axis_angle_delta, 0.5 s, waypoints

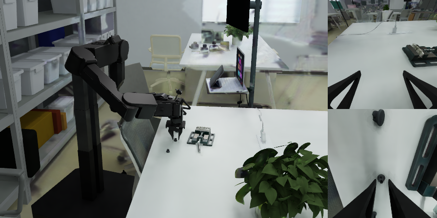R 463 -37 22, -2 14 -99, 98 22 1, 28. L 442 238 82, 94 2 -35, 2 -100 0, 99. Camera 983 -1670 813, -32 88 -34, 94 34 0

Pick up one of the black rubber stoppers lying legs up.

right position: -0.2 0.1 -0.2; rotation: 0.26 0.75 -0.61 1.0; gripper: 2.8
left position: 0.0 -0.1 -0.2
